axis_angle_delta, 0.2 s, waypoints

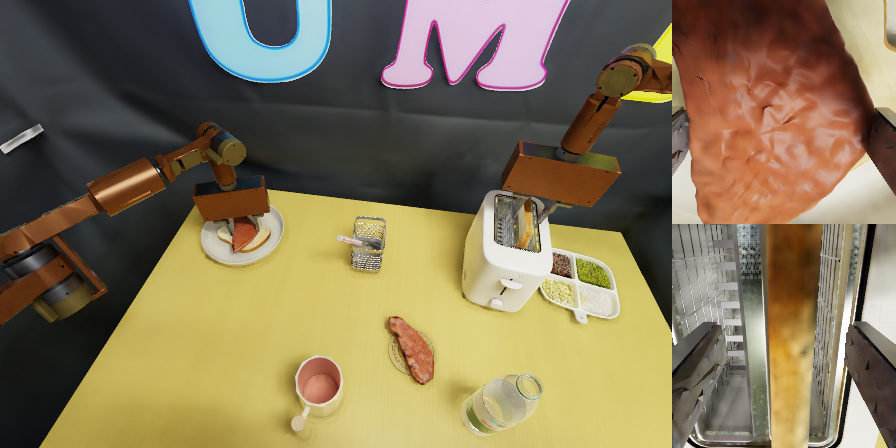R 739 -401 191, 0 0 -100, -33 -95 0, 42. L 828 237 48, 0 -1 -100, 18 -98 1, 60. Base. Head 0 50. Camera 295 -1 686, 65 0 -76, -1 -100 -1

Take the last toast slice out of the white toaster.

right position: 0.0 0.0 -0.5; rotation: -0.05 0.08 -1.00 0.1; gripper: 4.2
left position: -0.1 0.0 -0.5; gripper: 5.4
base: 0.0 0.0 0.0
